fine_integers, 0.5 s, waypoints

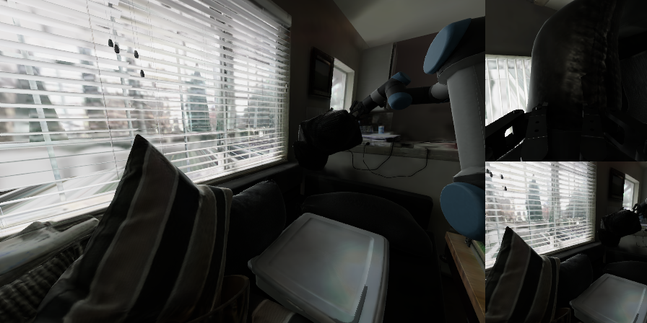R 537 -643 847, 75 -28 -60, -60 10 -79, 30. Camera 305 622 826, 66 -72 -21, -74 -67 -3
53686,-64327,84696,-15228,19375,-10465,2966

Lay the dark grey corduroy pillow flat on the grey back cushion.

52848,-64767,79151,-14518,17631,-11406,2
